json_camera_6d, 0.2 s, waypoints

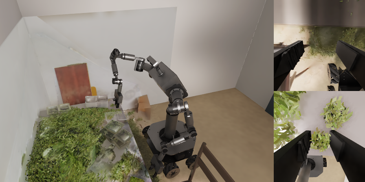R -214 155 2004, -19 85 50, -36 -53 77, 38. L 145 760 1744, -33 84 43, -34 -53 78, 72. Base. Camera 1273, 0 -83 -56
{"right": {"position": [-0.214, 0.155, 2.004], "rotation": [-0.915, 0.034, -0.403, -0.358, -0.530, 0.769], "gripper": 0.038}, "left": {"position": [0.145, 0.760, 1.744], "rotation": [-0.882, -0.109, -0.459, -0.340, -0.527, 0.779], "gripper": 0.072}, "base": [0.000, 0.000, 0.000]}

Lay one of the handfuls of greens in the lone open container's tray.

{"right": {"position": [-0.214, 0.155, 2.004], "rotation": [-0.915, 0.033, -0.403, -0.357, -0.531, 0.769], "gripper": 0.035}, "left": {"position": [0.145, 0.760, 1.744], "rotation": [-0.882, -0.109, -0.459, -0.340, -0.527, 0.779], "gripper": 0.072}, "base": [0.000, 0.000, 0.000]}
